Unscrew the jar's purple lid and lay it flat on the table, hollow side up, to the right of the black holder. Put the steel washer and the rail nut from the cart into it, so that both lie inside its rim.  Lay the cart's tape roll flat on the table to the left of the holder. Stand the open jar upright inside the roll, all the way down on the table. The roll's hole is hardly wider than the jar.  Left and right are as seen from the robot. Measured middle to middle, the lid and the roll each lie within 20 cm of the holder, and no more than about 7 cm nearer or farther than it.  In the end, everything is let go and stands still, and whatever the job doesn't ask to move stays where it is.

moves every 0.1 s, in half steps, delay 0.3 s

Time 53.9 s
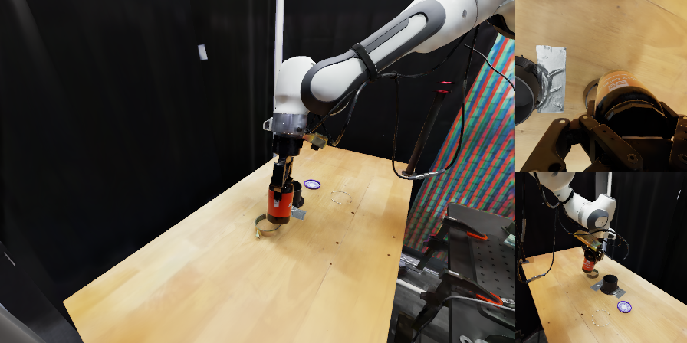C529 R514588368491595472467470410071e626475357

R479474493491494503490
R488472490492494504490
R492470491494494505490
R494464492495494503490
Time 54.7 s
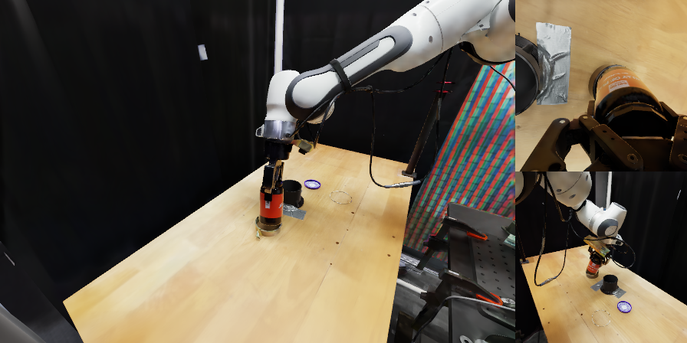C529 R509594372490593466469464412071e622485363

R500474492
R504484495
R507492498
R508498500
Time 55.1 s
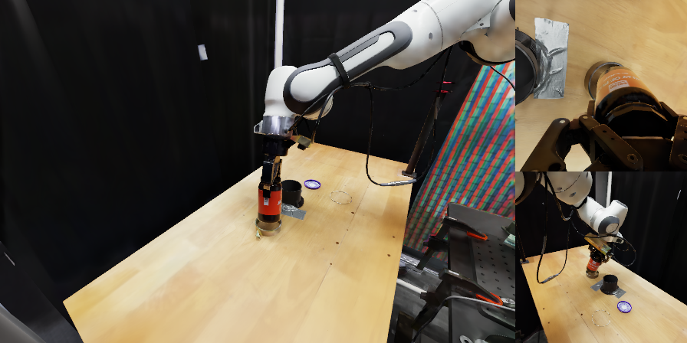C529 R507591372489593464471463412071e622485363

R508502500
R506502500
R507502498
R505502497
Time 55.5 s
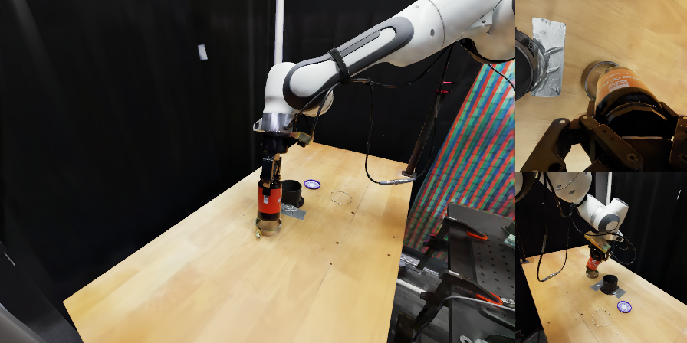C529 R507589371489592463472462412071e622484362

R503502497
hold
hold
hold
